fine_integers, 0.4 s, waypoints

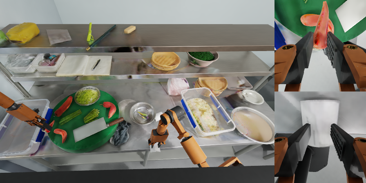R 345 -140 21, 0 0 -100, 4 -100 0, 34. L 399 470 174, -7 -34 -94, -16 -93 35, 21. Base. Camera 58 1 853, 66 -4 -75, -3 -100 2
34468,-14011,2148,-31365,-706,29,3354,39874,47033,17417,27793,-2341,-566,2145,0,0,0

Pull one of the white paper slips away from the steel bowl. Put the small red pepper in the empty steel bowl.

34482,-14009,2156,-31363,-703,26,3550,43571,31567,16177,27973,-3507,1625,1538,-1,1,-1
